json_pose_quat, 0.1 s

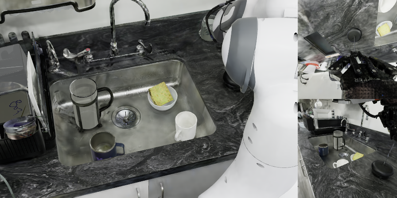R 556 -279 183, 40 -16 -90, 37 93 0, 26. Camera -284 312 1001, 64 -19 -75, -27 -96 1
{"arm": {"position": [0.556, -0.279, 0.183], "rotation": [0.217, 0.183, 0.958, -0.042], "gripper": 0.026}}

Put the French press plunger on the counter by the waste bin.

{"arm": {"position": [0.554, -0.278, 0.183], "rotation": [0.229, 0.174, 0.957, -0.042], "gripper": 0.000}}
